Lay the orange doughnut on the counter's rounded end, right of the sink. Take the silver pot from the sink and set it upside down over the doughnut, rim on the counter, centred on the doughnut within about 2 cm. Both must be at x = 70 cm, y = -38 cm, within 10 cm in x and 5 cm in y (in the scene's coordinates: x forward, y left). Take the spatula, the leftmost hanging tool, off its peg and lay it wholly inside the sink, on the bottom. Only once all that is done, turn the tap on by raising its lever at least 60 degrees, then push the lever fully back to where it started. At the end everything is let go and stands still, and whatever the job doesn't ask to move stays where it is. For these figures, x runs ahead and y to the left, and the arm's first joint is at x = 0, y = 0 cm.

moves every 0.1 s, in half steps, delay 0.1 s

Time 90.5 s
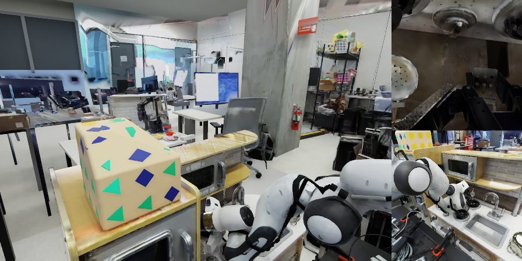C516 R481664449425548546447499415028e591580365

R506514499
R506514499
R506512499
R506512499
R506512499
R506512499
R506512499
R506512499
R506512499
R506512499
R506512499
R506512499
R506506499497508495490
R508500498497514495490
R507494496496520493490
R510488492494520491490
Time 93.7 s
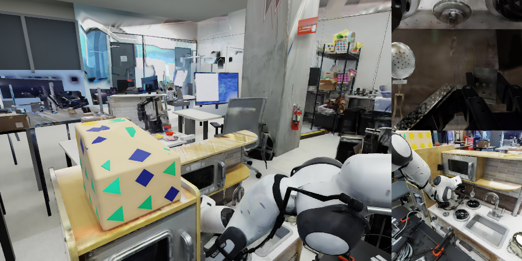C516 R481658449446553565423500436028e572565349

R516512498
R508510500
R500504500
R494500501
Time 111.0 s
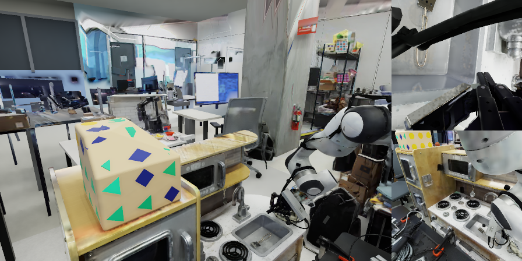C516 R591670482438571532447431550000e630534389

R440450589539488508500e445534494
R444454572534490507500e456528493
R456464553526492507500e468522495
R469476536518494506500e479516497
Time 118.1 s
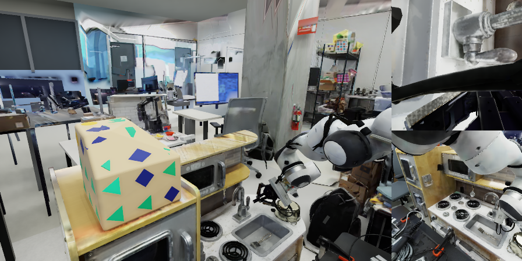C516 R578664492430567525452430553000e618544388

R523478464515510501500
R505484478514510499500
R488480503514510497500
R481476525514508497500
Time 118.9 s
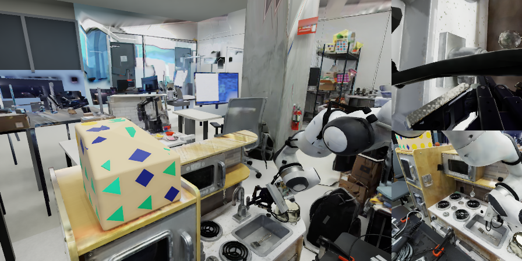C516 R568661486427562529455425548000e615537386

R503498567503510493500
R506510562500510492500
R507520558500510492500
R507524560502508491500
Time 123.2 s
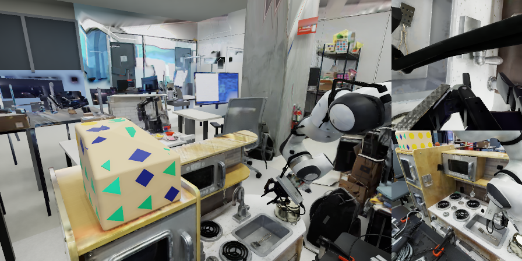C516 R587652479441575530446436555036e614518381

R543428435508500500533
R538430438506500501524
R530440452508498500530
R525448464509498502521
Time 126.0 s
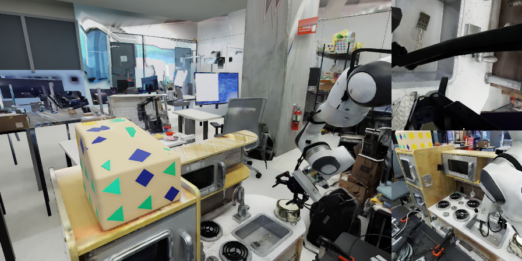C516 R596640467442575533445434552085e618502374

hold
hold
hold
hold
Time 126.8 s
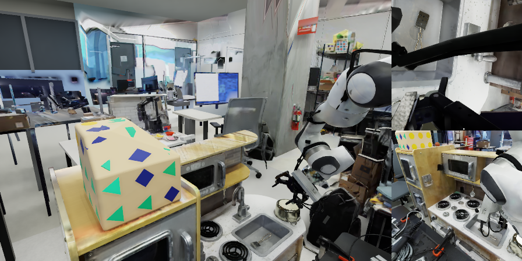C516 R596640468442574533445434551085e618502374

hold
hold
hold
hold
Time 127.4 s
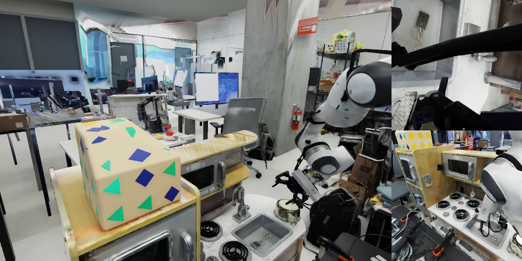C516 R596640468442574533445434551085e618502374

done
